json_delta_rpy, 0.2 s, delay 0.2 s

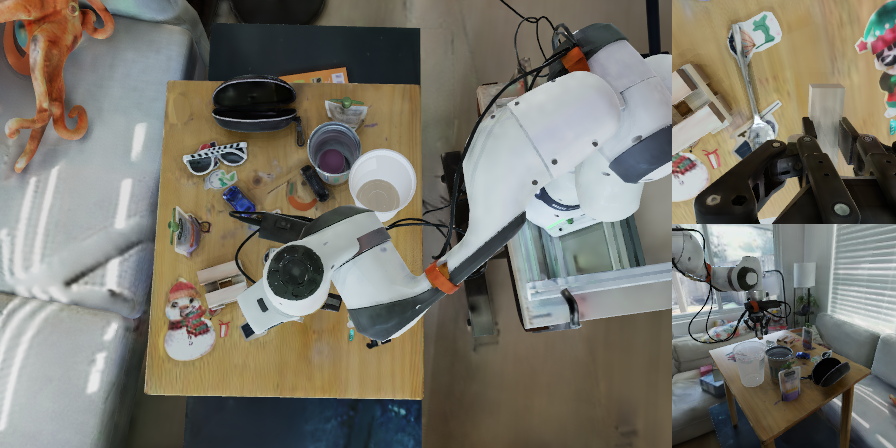R 567 182 94, 2 -1 -100, -92 39 -3, 24. Camera 528 294 1235, -3 -20 -98, -99 14 0

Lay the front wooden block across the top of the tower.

{"arm": {"position": {"x": 25.3, "y": -9.6, "z": 6.0}, "rotation": {"roll": -0.1, "pitch": 0.0, "yaw": 5.0}, "grip": 0.00}}
